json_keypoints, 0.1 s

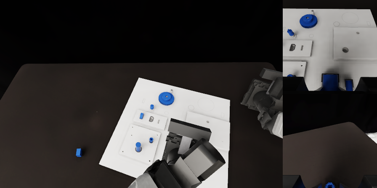R 550 -458 21, 83 -31 -46, -35 -94 0, 36. L 326 -138 36, 69 -22 -69, -31 -95 0, 29. Camera 175 -36 559, 59 0 -80, 0 -100 -1
{"right": {"points": [450.1, -420.3, 76.5, 559.5, -431.5, 20.8, 539.6, -484.2, 20.7]}, "left": {"points": [243.7, -111.3, 118.5, 318.9, -161.4, 35.8, 334.1, -114.9, 35.9]}}

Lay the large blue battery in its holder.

{"right": {"points": [450.3, -420.4, 76.6, 559.6, -431.8, 21.1, 540.0, -483.9, 21.0]}, "left": {"points": [243.3, -107.7, 115.2, 322.4, -143.8, 31.9, 328.7, -124.9, 32.1]}}
